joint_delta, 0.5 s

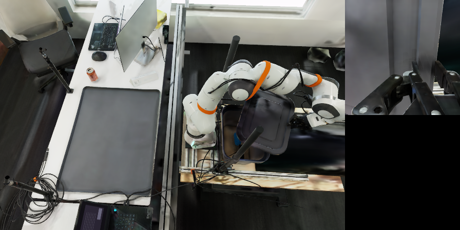R joints 31 -19 139 -95 17 86 94, 531 -14 329, -35 15 -92, 88 -27 -38, 28. Camera -101 -597 1481, -4 46 -89, 100 7 0

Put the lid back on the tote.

R581687507270332619461472
